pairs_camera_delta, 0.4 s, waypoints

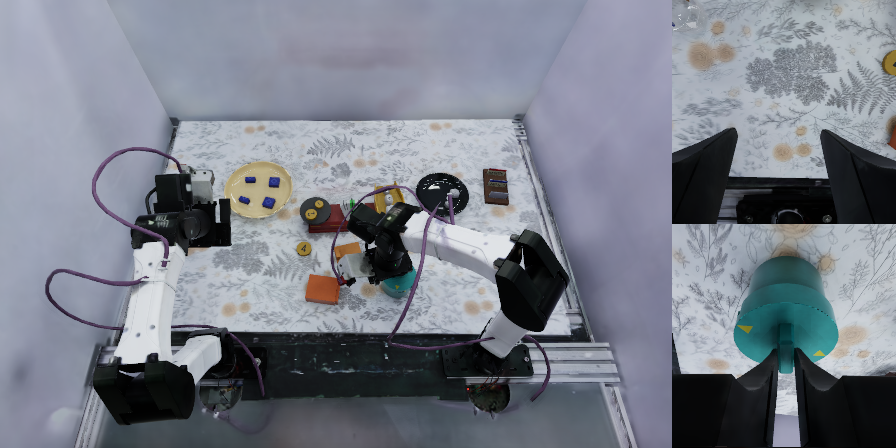R 148 114 941, 1 50 87, -31 -82 48, 12. L -280 26 884, 2 -8 100, 100 -1 -2, 68. Camera 968, -2 -50 -87

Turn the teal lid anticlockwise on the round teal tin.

R: position x=+0 y=+0 z=+2 rotation rx=+0.0 ry=+0.5 rz=+0.8 grip=+11 | L: position x=+0 y=+0 z=+0 rotation rx=+0.1 ry=+0.0 rz=+0.0 grip=+1
